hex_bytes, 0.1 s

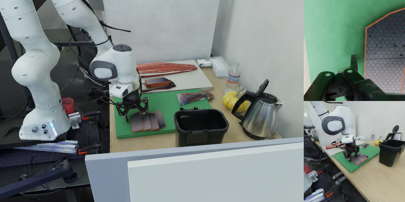R -75 699 857, 11 99 1, 98 -11 17, 66. Camera 741, 0 57 82, 100 0 0

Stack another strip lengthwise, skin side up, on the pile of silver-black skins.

8007FE80C80080080041B
